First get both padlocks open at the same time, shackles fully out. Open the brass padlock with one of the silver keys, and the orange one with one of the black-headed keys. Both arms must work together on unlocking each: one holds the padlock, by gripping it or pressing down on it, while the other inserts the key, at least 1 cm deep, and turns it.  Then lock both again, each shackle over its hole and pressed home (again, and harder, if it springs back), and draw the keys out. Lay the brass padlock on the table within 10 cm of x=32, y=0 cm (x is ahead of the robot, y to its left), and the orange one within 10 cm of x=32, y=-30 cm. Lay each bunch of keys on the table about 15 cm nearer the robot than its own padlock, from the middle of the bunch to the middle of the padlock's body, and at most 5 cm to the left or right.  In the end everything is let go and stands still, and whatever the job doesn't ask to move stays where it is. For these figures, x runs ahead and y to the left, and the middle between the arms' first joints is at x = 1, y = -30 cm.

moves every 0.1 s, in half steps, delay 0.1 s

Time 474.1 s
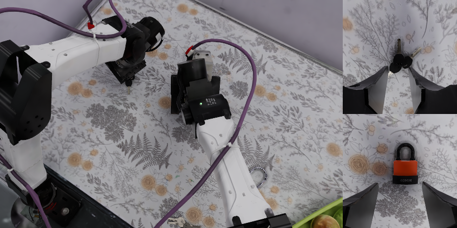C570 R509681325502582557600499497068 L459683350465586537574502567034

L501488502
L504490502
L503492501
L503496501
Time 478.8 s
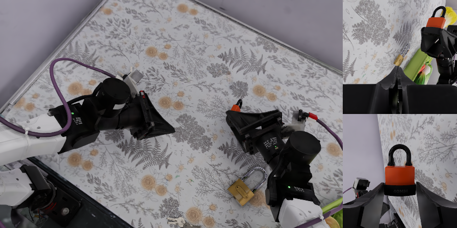C570 R534664309469531590520594474048 L499664299584550521549413510000

R474326505555512545490 L613348435518542403500
R463336509549508528490 L607346470518536413500
R468356513542504514490 L586348504516524428500
R478378510538502507490 L571346521516516440500
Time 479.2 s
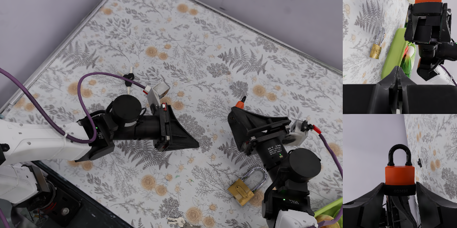C570 R530655309470516594501599483048 L514661292596527507526404505000

R495398508533504503490 L545356514515512450500
R502408506529504501490 L523380507513510461500
R502414506526504500490 L512408500511508469500
R502416506526504500490 L508418495510506475500
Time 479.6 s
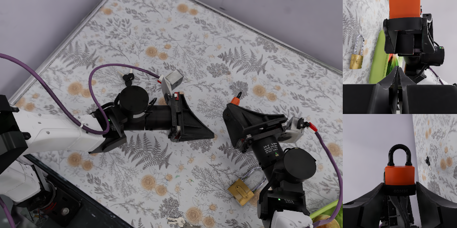C570 R529652310470513594499599486048 L518653294599516505516401502000

R500420504525502498490 L509418496510506475500
R499434506522502498490 L508420497510506475500
R499458506513500499490 L508422497510504475500
R500480507506500498490 L503436498509504480500
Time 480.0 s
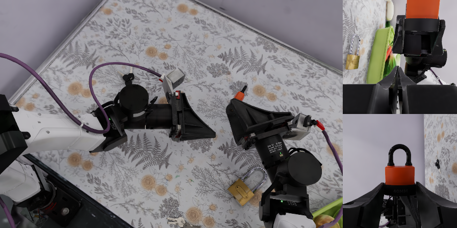C570 R529643309471503596500600497048 L519649294599511503511401500000

R500494507 L501454497507502486500
R500498507 L499470498505500492500
R500502504 L498486501
R501508502
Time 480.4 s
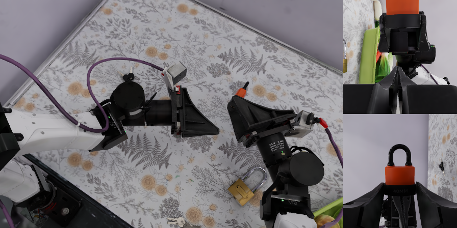C570 R529641310471501596500600499048 L520642294600504502504400497000

R500510500 L501508502
R498512501 L501510502
R498512501 L501510502
R500512500 L501510502
R500510500 L501510502
R501508502 L500510500
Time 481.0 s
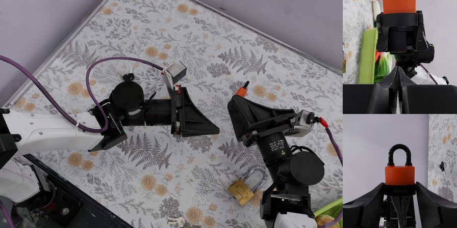C570 R529641310471502596500600498048 L520642294600504502504400497000

R500508500 L500510500
R500506500 L500508500
L500508500
L500506500
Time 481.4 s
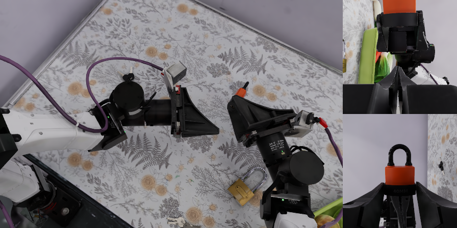C570 R529641310471503596500600497048 L520642294600505502505400497000

hold
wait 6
L494506506500498504534
L487510513499494510534
L467524533497484525529
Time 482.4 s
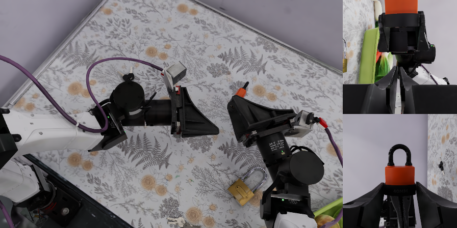C570 R529641310471503596500600497048 L519643294600507503507400498032

L448530552496474538500
L425538572493464552500
L414554581492458565500
L409572584486454575500
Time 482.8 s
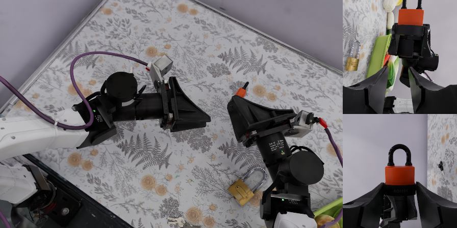C570 R529642310471503596500600497048 L511645303596524517524403503034

L406582586485454581500
L399588584485454583500
L393590581483454585500
L386588578483454585500
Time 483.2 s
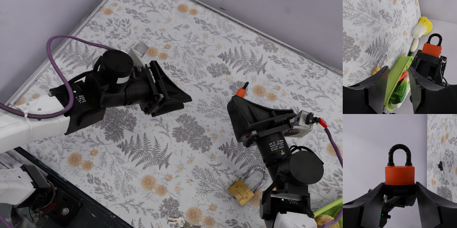C570 R529642310471503596500600497048 L499652317576554536552416516034

L385586576481452586500
L382594575480452587500
L378594573480452587500
L375586573481452586500
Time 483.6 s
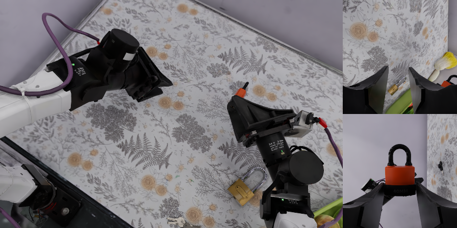C570 R529642310471503596500600497048 L487660330543579545572440536034

L373578572481450586500
L373572572483450585500
L370568571483448585500
L374572559483450577500
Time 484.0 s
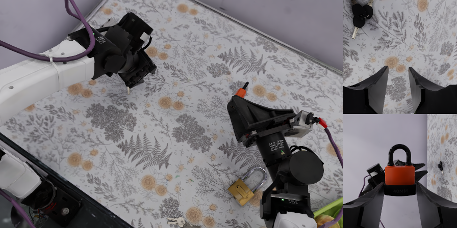C570 R529642310471503596500600497048 L474670344502590545578471555034

L380574551484454572500
L404568524488466555500
L429560508492476539500
L451536494496486524500
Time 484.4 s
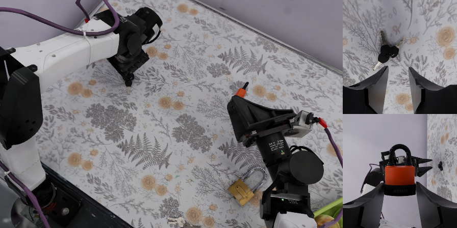C570 R529642310471503596500600497048 L463680351472589537573494568034

L465516494498490515500
L469514492497492514500
L470514491496492512500
L472514489496494512500
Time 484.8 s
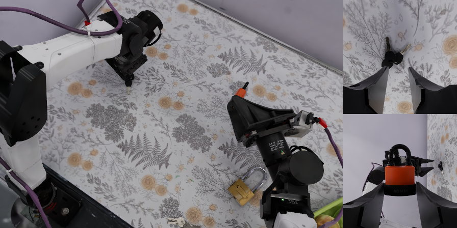C570 R529642310471503596500600497048 L462681352470588538572495569034

L472514489496494512500
L474514488495494510500
L478516488494496509500
L484514489494498506500
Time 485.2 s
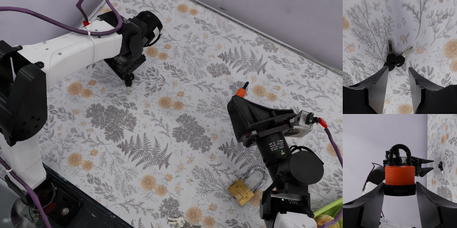C570 R529642310471503596500600497048 L460681351466587537570497571034

L492510491496500505500
L500502496
hold
L504498500
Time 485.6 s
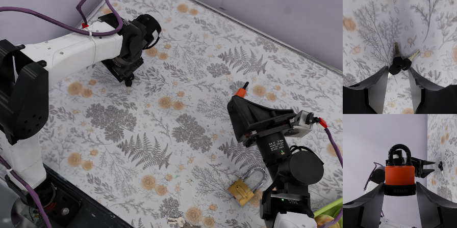C570 R529642310471503596500600497048 L458683350464586535570500572034

L506498501
L506498501
L506498501
L506498501
L506498501
L504498502
hold
L503506501499494498500
L503516498499490498500
L503528498499486498500
L506534498499484498500
L506532501502488499500
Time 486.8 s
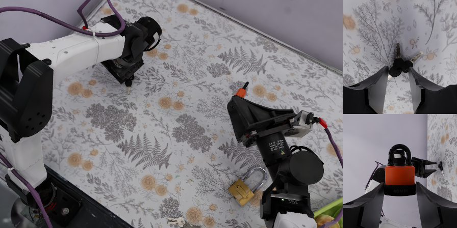C570 R529642310471503596500600497048 L458686350462587533566501575034

L506530501502492499500
L507516503503496498500
L504510502
L504510500
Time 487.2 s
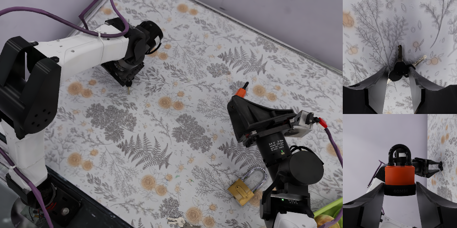C570 R529642310471503596500600497048 L457689350461587531564502577034

L504510500
L504510500
L504510500
L503510498
L503510498
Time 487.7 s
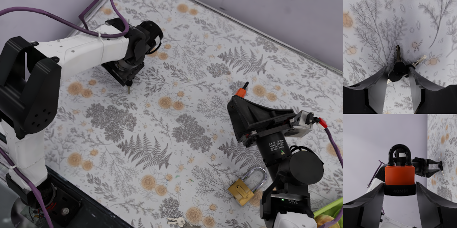C570 R529642310471503596500600497048 L458689350461586532564500577034

L502510496
L502508496
L502508496
L502508496
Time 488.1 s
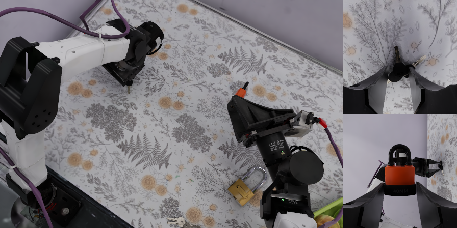C570 R529642310471503596500600497048 L458689351460585533564500577034

L501508494
L504512495
L507514493
L507514493
L506514491
L506514491495500496466
L506514491495500496466
L503516486492500498477
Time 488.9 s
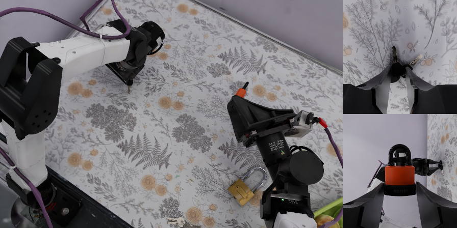C570 R529642310471503596500600497048 L459689352461585536563496577020

L497516481488500500480
L495516482488500500480
L497516481488500500480
L496514483489500502490
L498514485491500501490
L498514485491500501490
L498514485491502501490
L498514485491502501490
L498514485491502501490
L498514485491502501490
L498514485491502501490
L498514485491502501490
L498514485491502501490
L498514485491502501490
L498514485491502501490
L498514485491502501490
L498514485491502501490
L498514485491502501490
L498498485491502501490
L498482485491502501490
L500446481492504498490
L504410476492506495490
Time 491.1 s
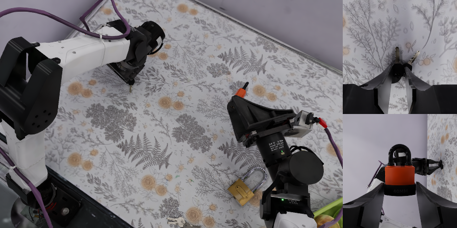C570 R529642310471503596500600497048 L459689352461585535563496578020

L526392455498518478490
L547376444506530461490
L571370436520540442490
L585376436527546431490
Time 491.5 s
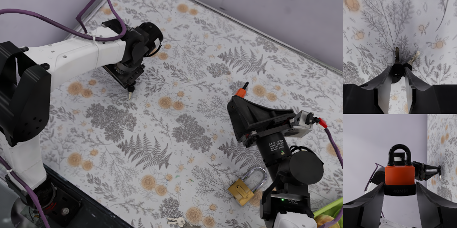C570 R529642310471503596500600497048 L461681340473591530569496572020

L596394443530550424490
L604406448529552422490
L611406450531552418490
L616398452533552415490
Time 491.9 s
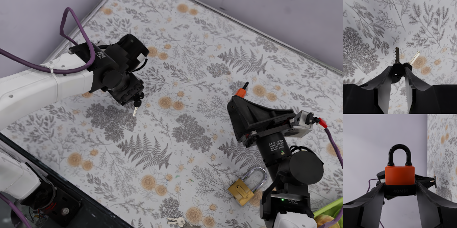C570 R529642310471503596500600497048 L472675324513592536577468555020

L620388449535552414490
L620382449535552411490
L621376448537552410490
L619374445536550408490
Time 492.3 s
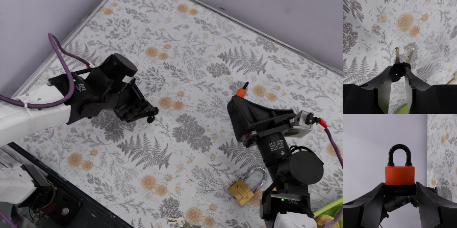C570 R529642310471503596500600497048 L482671314545582534573444539020

L618368443538550407490
L619360441537550402490
L615352438538548400490
L614344437537548398490
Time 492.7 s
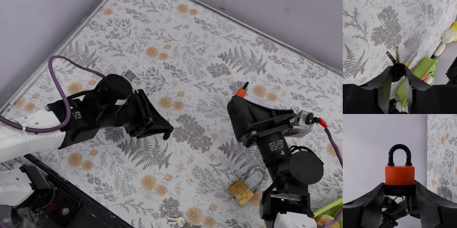C570 R529642310471503596500600497048 L494668301575562524558422521020

L612338433536548396490
L609340433533548396490
L603342465531540407490
L600338497530532414490
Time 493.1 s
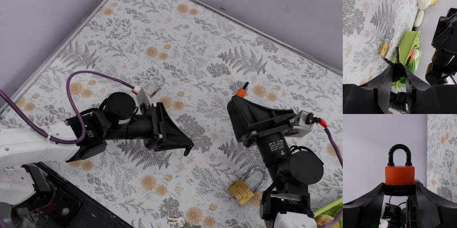C570 R529642310471503596500600497048 L508663290594534507533406508020

L582340528528518430490
L572338542528510439490
L546352535525504451490
L527376528522502460490
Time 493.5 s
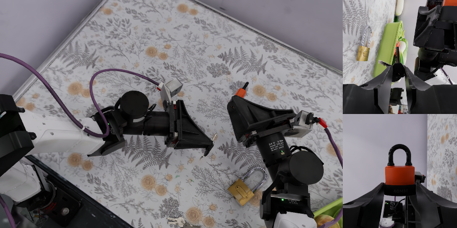C570 R529642310471503596500600497048 L518655292598517500517402503020

L515398524520500468490
L511408521519498471490
L512408523519498471490
L514408522519498471490
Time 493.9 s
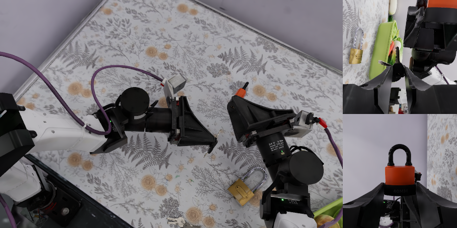C570 R529642310471503596500600497048 L519652293599514500514401502020

L513414520518498472490
L508432512515498479490
L499456503509500487490
L497476499505500492490
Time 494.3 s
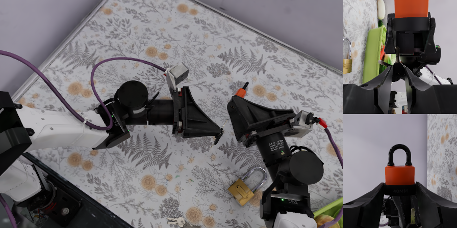C570 R529642310471503596500600497048 L520644295600504501504400496020

L497486499
hold
L500504500
L500506500
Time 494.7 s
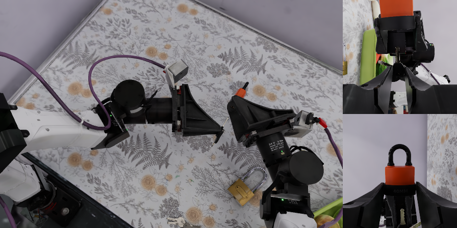C570 R529642310471503596500600497048 L520642295600502501502400495020

L500506500
L500506500
L500506500
L500506500
L500506500
L500506500
L500506500
L502502506
L505500511497498502490
L505498516
L507496519495498503490
L508498521493498504490
L510502520492500505490
L508508512493500507490
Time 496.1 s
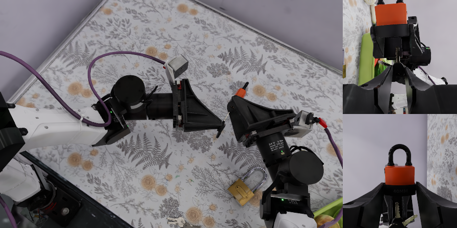C570 R529642310471503596500600497048 L521640298600501503501400495020

L506512506493502507490
L504518502493502507490
L504516502494502506490
L504514502496502505490
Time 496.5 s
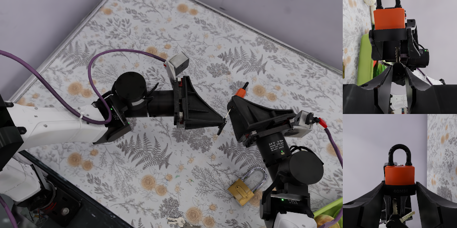C570 R529642310471503596500600497048 L521639298600502502502400496020

L504514502496500505490
L504514502
L504514502
L503512501
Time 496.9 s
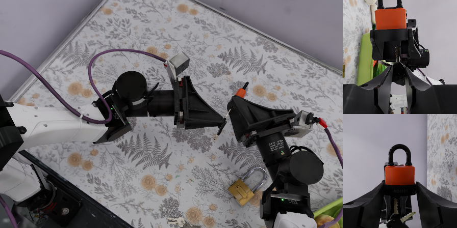C570 R529642310471503596500600497048 L521640299600503502503400497020

L501508502
hold
hold
hold
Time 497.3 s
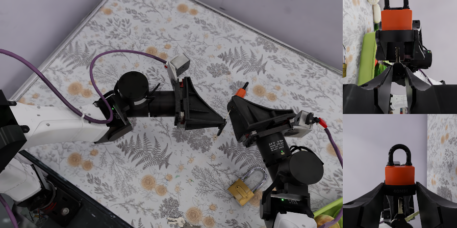C570 R529642310471503596500600497048 L522641299600504502505400498020

L501498502
L502498503
L505498504
L505498504
L505498504
L503498505
L502498503
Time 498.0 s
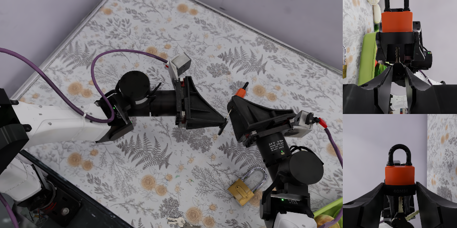C570 R529642310471503596500600497048 L522642299600505502505400498020

L502498503
L499498503
L499498503
hold
L501496502
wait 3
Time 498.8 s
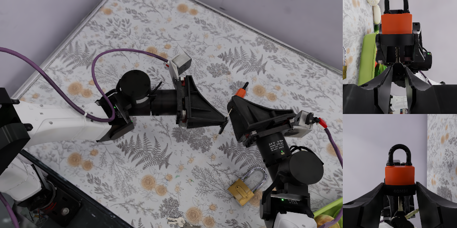C570 R529642310471503596500600497048 L523641300600504502504400498020

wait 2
L501500502
L502500503
L504500507
L505500508
L505500508
L504502507
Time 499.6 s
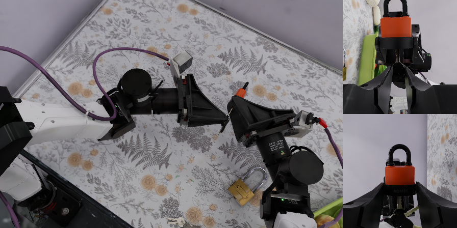C570 R529642310471503596500600497048 L523641301600504503504400498020

L503502505
L503502505
hold
hold
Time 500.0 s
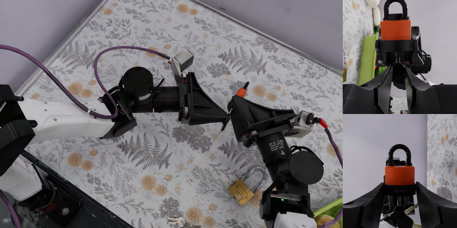C570 R530642311472503596500600497048 L524641302600504502504400498020

hold
hold
hold
L503500505
L505502508
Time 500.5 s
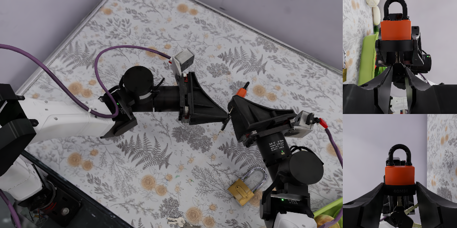C570 R530642311472503596500600497048 L524641302600504502504400498020

L510502515
L512502519
L510502515
L506500510503500505490
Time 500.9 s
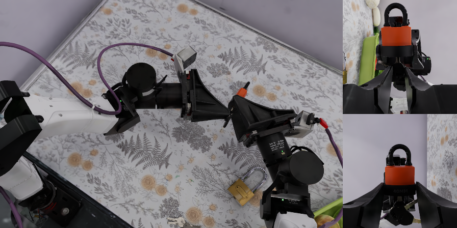C570 R530642311472503596500600497048 L526641304600504501504400498020

L505500508505500508490
L504500509510498515490
R497500499 L502500506516498521490
R494500499 L499500506519496526490
